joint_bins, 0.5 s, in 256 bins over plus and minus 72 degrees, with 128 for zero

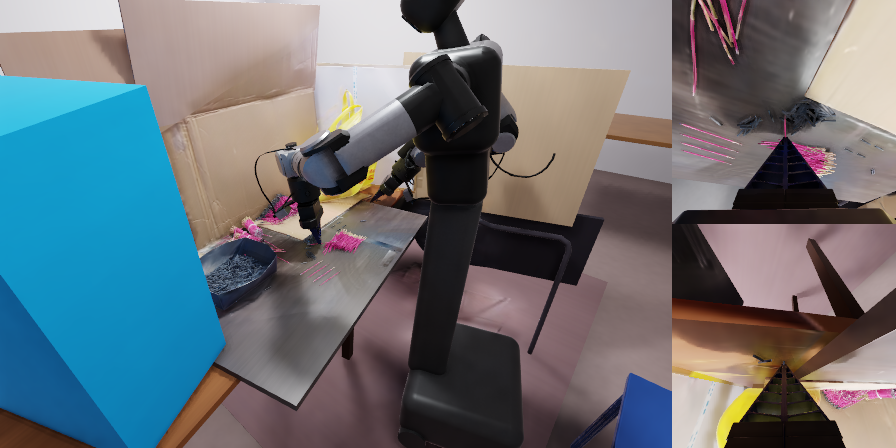R joints 28 -24 12 -121 -8 41 101, 267 -263 -10, 56 4 -83, -7 100 0, 2. L joints -56 39 -60 -80 70 84 28, 328 137 16, -16 -3 -99, 21 -98 0, 1. Camera -85 1032 645, 32 -81 -50, -93 -37 0

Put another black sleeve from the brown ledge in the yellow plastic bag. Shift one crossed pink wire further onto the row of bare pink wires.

137 127 128 112 130 135 129 0 129 137 127 96 120 132 109 0
